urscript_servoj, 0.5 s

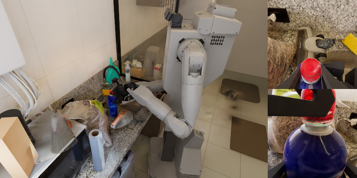R joints 9 2 14 94 5 2 36, 537 59 390, 66 75 -4, 75 -66 0, 65. L joints -2 24 -27 -121 31 45 -21, 530 60 472, 81 -31 -49, -36 -93 0, 30. Camera 261 1120 1244, 7 -82 -56, -100 -9 0
servoj([0.1484, 0.0288, 0.2371, 1.6451, 0.0904, 0.0310, 0.6259]) # right
rq_move(70) # right
servoj([-0.0436, 0.4244, -0.4629, -2.1148, 0.5474, 0.7803, -0.3614]) # left
rq_move(169) # left

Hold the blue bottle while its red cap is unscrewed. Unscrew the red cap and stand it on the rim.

servoj([0.1486, 0.0283, 0.2363, 1.6453, 0.0967, 0.0365, 0.6344]) # right
rq_move(185) # right
servoj([-0.0180, 0.4020, -0.4843, -2.1494, 0.6456, 0.8121, -0.5592]) # left
rq_move(255) # left
